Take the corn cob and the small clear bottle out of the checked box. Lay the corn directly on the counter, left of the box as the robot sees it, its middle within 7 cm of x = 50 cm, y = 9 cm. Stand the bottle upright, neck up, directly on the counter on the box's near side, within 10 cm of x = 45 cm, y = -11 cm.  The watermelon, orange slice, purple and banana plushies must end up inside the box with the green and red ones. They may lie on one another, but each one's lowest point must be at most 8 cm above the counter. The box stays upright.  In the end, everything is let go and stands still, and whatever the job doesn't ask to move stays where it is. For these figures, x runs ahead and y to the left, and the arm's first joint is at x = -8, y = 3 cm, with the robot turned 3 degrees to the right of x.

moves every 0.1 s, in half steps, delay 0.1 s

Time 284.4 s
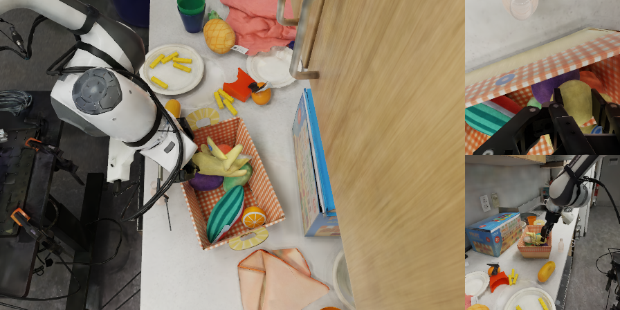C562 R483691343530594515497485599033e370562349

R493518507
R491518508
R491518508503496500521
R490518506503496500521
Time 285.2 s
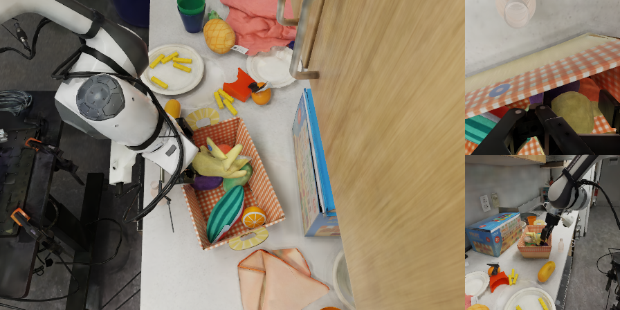C562 R482694344529594517496484599054e372563349

R500488497
R499488499
R499488501
R499490501
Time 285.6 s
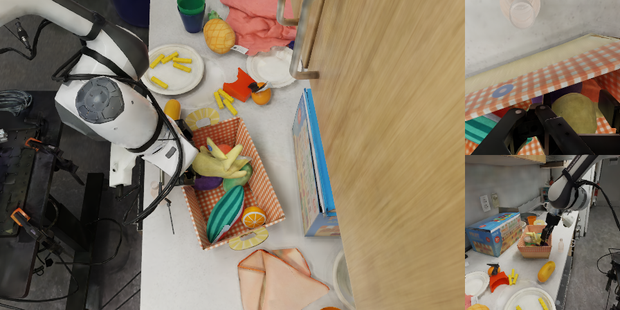C562 R482694343530594517495484599054e372564348

R499492501
R496496501
R496498501
R494502502
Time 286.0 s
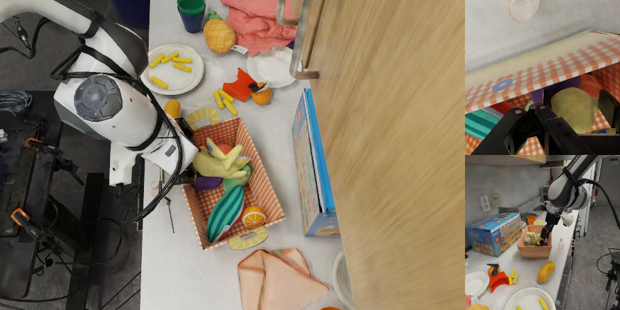C562 R483693344531594517495484599054e372563348

R494502502
R494502502
R496500501
hold
R497486500
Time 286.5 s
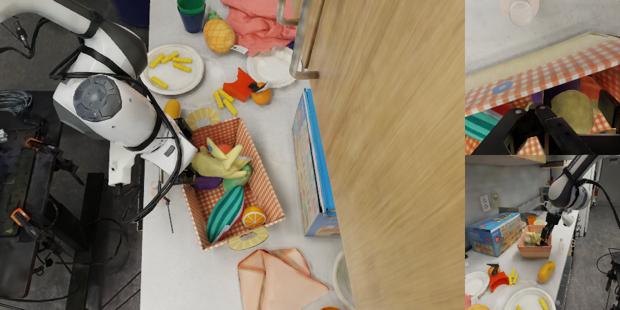C562 R482693344530594517495484599054e371563348

R493474498
R486438494
R475408487
R453388477490508504509
